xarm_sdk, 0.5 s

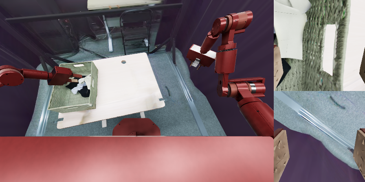R 511 -401 203, 10 -23 -97, 67 74 -11, 46. L 439 407 156, 39 -52 -76, 18 -77 61, 55. Base. Head 0 64. Camera 80 -2 701, 44 0 -90, 0 -100 0
right.set_servo_cartesian([510.9, -401.4, 203.0, -173.7, 13.3, 139.2])
right.set_gripper_position(526)
left.set_servo_cartesian([439.3, 407.0, 156.4, 141.2, -11.7, 22.6])
left.set_gripper_position(636)
base.move(0.0, 0.0, 0.0)
head.move(0.0, 64.2)

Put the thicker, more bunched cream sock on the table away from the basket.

right.set_servo_cartesian([510.8, -401.4, 203.0, -173.7, 13.3, 139.3])
right.set_gripper_position(525)
left.set_servo_cartesian([437.3, 410.4, 97.7, 135.9, -10.6, 23.0])
left.set_gripper_position(634)
head.move(0.0, 64.1)
